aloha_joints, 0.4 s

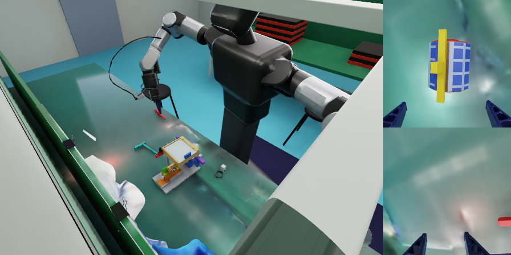R joints -68 -93 95 -95 49 -46 93, 293 -349 124, 6 39 -92, -19 -90 -39, 39. L joints -44 91 -95 -59 -7 -53 79, 279 519 90, 22 -42 -88, -93 18 -32, 82. Camera 644 618 871, -39 -65 -65, -86 51 0
[-0.771, 1.580, -1.656, -1.027, -0.115, -0.928, 1.376, 0.79, -1.192, -1.630, 1.665, -1.656, 0.847, -0.808, 1.631, 0.37]

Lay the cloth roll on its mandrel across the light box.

[-0.764, 1.488, -1.654, -0.892, -0.124, -0.994, 1.426, 0.79, -1.146, -1.626, 1.690, -1.520, 0.750, -0.852, 1.764, 0.39]
